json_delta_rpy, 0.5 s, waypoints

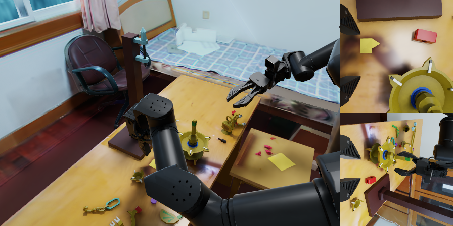R 397 -265 162, 44 82 -37, 90 -39 19, 35. L 533 94 65, -1 -16 -99, -100 2 1, 76. Camera 149 592 760, 43 -66 -61, -84 -55 0

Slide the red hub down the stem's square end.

{"right": {"position": {"x": -0.2, "y": -0.3, "z": -0.5}}, "left": {"position": {"x": 23.1, "y": -18.8, "z": 2.2}, "rotation": {"roll": 9.4, "pitch": 0.0, "yaw": -0.8}, "grip": 0.70}}
